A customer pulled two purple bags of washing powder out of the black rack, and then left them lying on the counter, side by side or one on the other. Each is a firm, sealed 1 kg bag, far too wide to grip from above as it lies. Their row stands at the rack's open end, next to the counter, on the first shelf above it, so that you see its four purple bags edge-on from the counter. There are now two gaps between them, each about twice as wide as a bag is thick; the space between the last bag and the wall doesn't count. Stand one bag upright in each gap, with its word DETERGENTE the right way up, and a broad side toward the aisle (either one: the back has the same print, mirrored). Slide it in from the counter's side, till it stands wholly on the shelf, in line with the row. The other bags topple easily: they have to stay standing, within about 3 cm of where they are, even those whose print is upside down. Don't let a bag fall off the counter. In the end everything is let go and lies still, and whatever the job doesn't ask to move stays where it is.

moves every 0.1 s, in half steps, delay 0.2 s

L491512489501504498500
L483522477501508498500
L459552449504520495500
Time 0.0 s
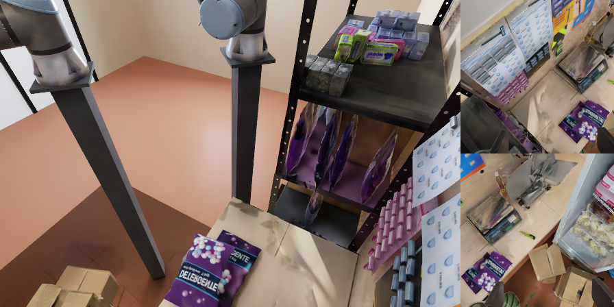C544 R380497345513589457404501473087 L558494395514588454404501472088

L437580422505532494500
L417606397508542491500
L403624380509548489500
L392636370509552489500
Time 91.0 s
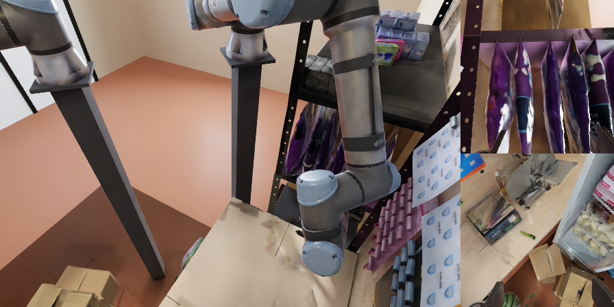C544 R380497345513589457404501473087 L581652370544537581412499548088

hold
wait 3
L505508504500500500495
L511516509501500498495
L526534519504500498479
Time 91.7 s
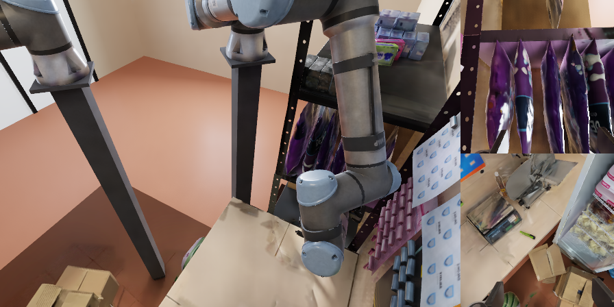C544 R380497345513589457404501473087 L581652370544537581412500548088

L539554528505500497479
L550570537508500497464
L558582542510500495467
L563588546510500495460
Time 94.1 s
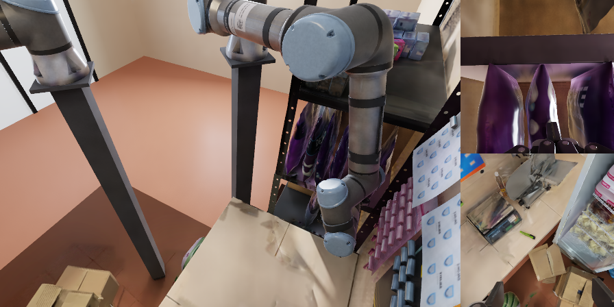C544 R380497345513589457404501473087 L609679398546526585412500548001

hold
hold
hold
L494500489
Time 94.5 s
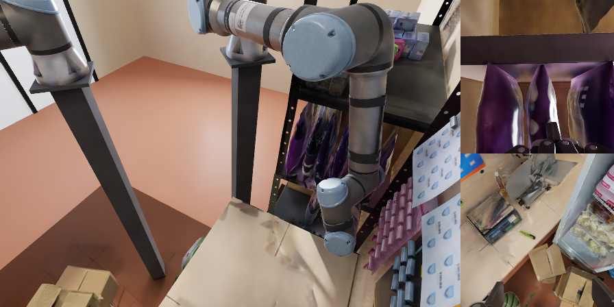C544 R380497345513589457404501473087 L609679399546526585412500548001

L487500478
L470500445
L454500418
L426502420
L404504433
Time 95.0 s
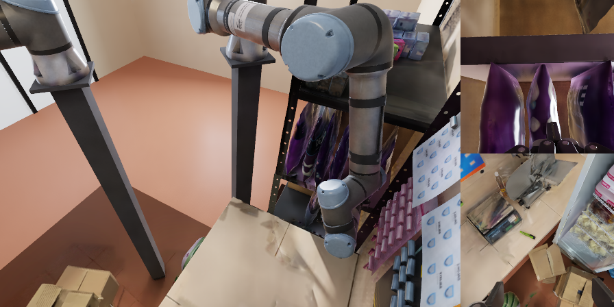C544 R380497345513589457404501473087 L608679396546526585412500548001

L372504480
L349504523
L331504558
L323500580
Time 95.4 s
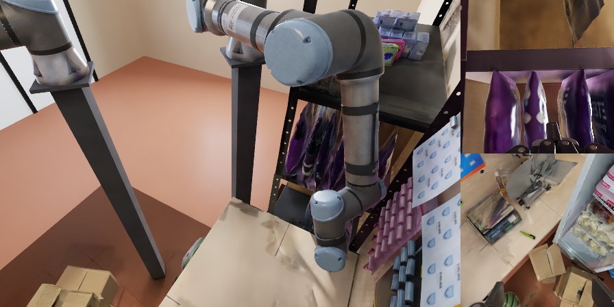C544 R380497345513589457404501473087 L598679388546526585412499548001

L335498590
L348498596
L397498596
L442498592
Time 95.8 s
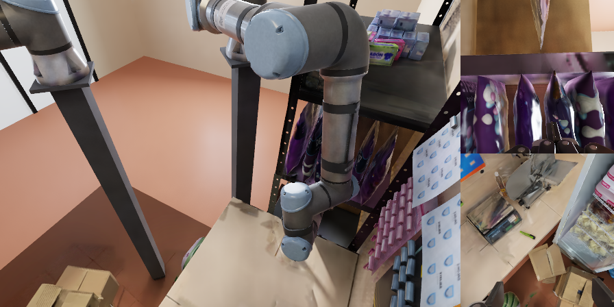C544 R380497345513589457404501473087 L578679397546526585412499548001

L481500584
L507500577
L519500567
L521500555
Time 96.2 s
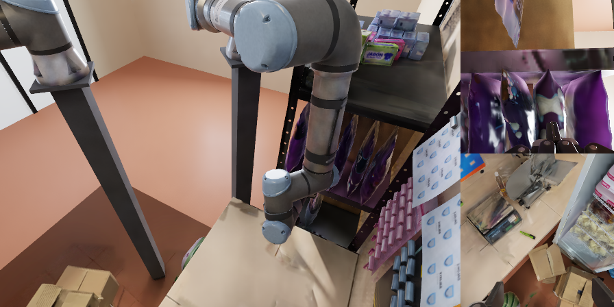C544 R380497345513589457404501473087 L569679408546526585412499548001

L522500545
L520500538
L516500530
L513500522
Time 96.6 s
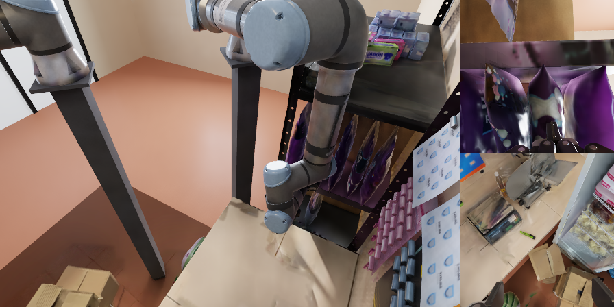C544 R380497345513589457404501473087 L571679415546526585412499548001

L508500515
L503500508
L502500504
hold
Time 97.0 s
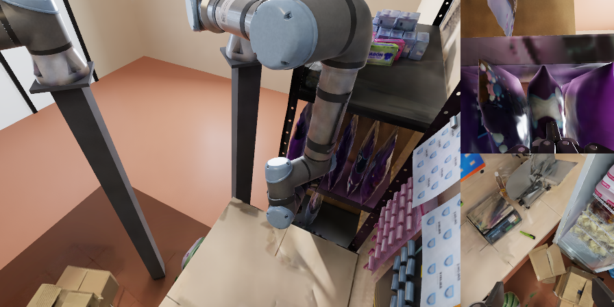C544 R380497345513589457404501473087 L573679418546526585412500548001

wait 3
L495498490
L489498480
L474496451
L459496425
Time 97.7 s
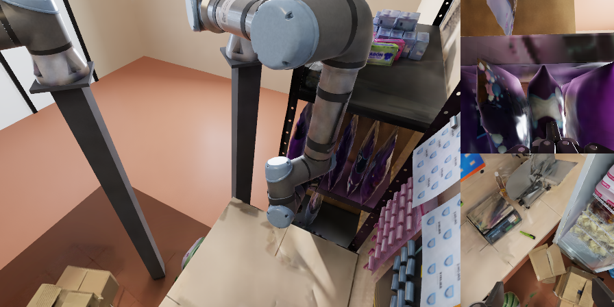C544 R380497345513589457404501473087 L573679419546526585412499548001

L450486402497500500514
L443478388
L455440384492500503522
L467404385486500507522
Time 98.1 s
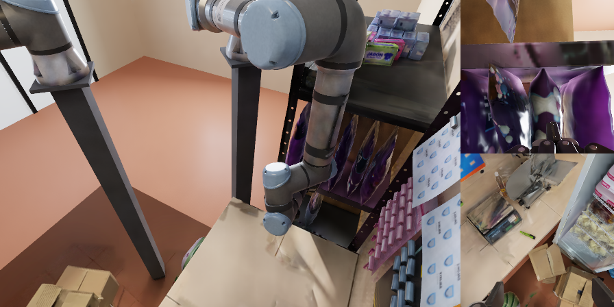C544 R380497345513589457404501473087 L569678411546526585412499548001

L480370388481500510535
L492348390478500513529
L496334394477500514540
L499326397477500514540
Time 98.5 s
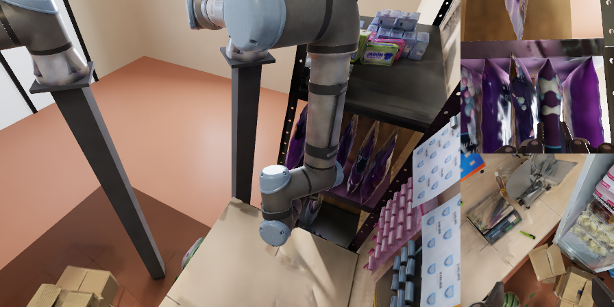C544 R380497345513589457404501473087 L565669397546531583412500548021

L501328401475500513540
L501332403475500513538
L501360422480500511536
L500388436484500510527
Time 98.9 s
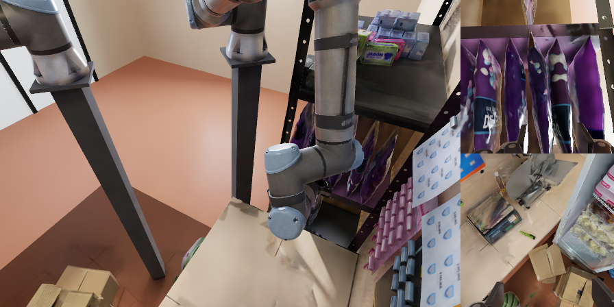C544 R380497345513589457404501473087 L565649384543542580412500548057

L498426459489500506520
L498456475495500503511
L499476486
L499488492
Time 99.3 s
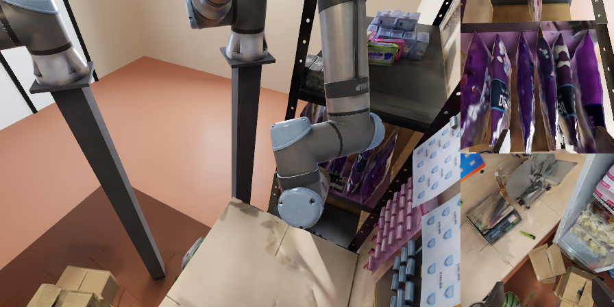C544 R380497345513589457404501473087 L565634376542549577412500548087

L498494496
L498498496
hold
hold
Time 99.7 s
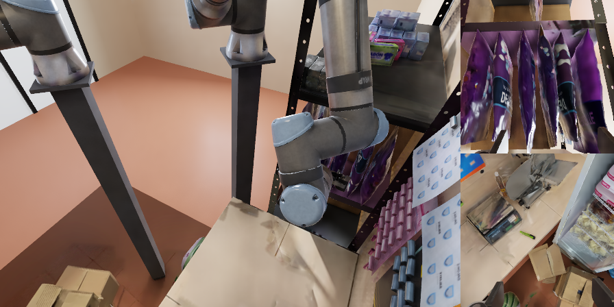C544 R380497345513589457404501473087 L565632375541550576412500548088

hold
hold
hold
hold
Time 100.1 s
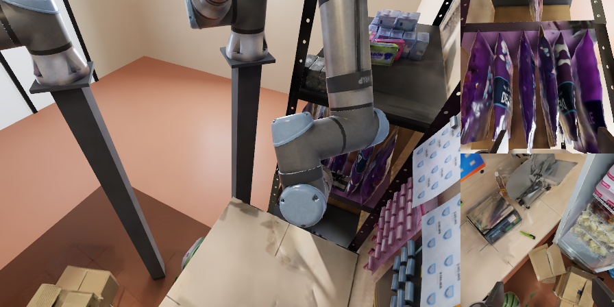C544 R380497345513589457404501473087 L565632375541550576412500548088

hold
hold
hold
hold
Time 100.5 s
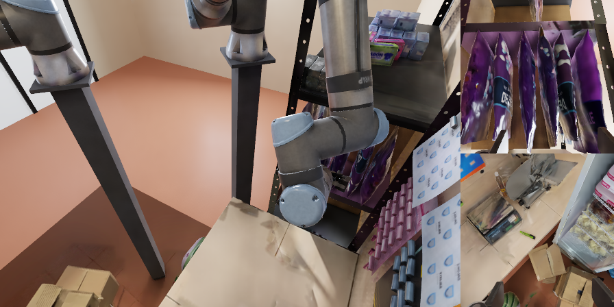C544 R380497345513589457404501473087 L565632375541550576412500548088

hold
hold
hold
hold
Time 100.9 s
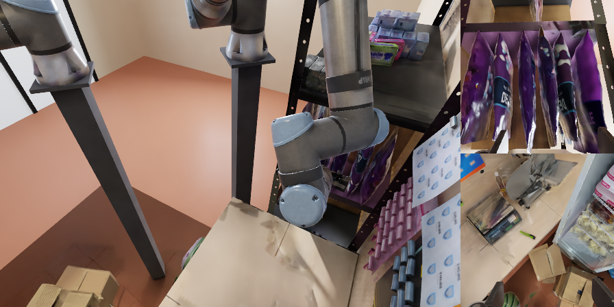C544 R380497345513589457404501473087 L565632375541550576412500548088

hold
hold
hold
hold
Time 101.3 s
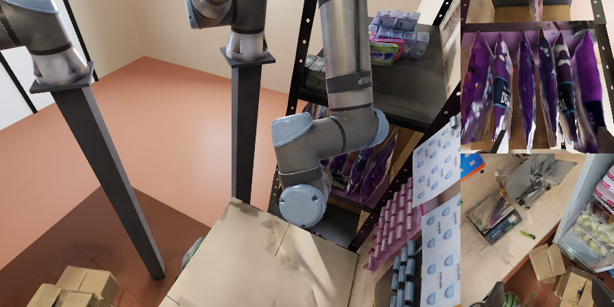C544 R380497345513589457404501473087 L565632375541550576412500548088

done
